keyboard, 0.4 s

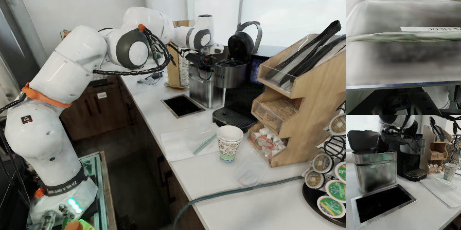R 176 340 983, 8 97 22, -51 -15 85, 34. Camera 487, -4 50 87, 100 9 0

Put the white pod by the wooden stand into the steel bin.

> d2 f24 w5 x34
